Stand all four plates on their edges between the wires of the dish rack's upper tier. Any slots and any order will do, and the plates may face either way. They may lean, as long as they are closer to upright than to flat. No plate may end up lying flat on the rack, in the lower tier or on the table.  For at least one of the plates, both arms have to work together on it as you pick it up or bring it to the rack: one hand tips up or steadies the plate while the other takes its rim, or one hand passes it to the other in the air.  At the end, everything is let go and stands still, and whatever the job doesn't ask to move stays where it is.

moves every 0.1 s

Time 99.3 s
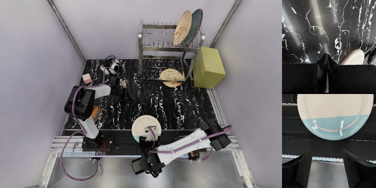C559 R506689274489578561599511503059 L480705356566574515575436485000

R514538489497500487500
R515535495498499488500
R515531500500499489500
R516530504501499489500
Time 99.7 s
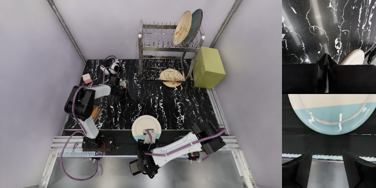C559 R505697271492582557600508502059 L480705355566574515575436485000

R516528507501498489500
R518523507502498489500
R518520510503498489500
R518518511503498490500
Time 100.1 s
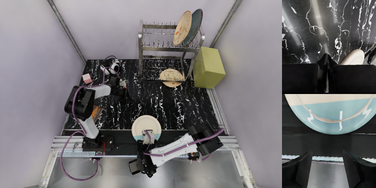C559 R504701270493583555600508502059 L480705355566574515575436485000

R519519512504498489500
R520519513504498489500
R520518513504498489500
R521516512504497489500
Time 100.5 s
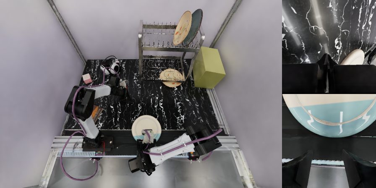C559 R504704272493583555600507501059 L480705355566574515575436485000

R521514510504497489500
R521511509504497490500
R521511508504498490500
R522510509505498489500
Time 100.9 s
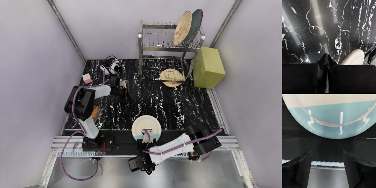C559 R504705272493584554600507502059 L480705355566574515575436485000

R522510509505498489500
R520509508504498490500
R517505507504499492500
R510501505503499495500
